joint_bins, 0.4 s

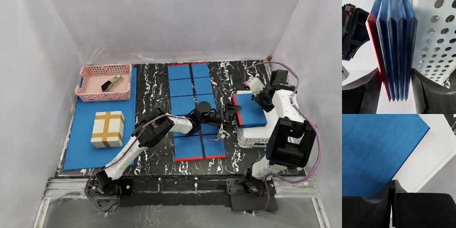R joints -16 88 65 -41 -8 -57, 334 -405 122, 45 0 -89, 62 -72 31, 0. L joints -56 146 93 50 36 91, 324 -283 104, -1 -100 -4, 0 4 -100, 42. Camera -200 -12 960, 52 4 -85, 0 -100 -5

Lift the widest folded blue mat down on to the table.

125 128 169 83 123 125 0 128 117 126 119 128 128 74
